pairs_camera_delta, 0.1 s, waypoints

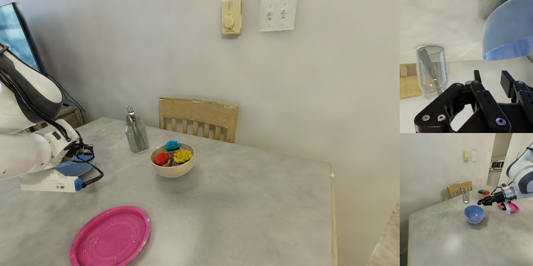R -386 48 661, -5 1 100, -100 -9 -5, 34. Camera 428, -7 -89 -45

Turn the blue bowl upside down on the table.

position x=+2 y=+8 z=+14 rotation rx=-0.1 ry=+0.0 rz=+0.1 grip=-4
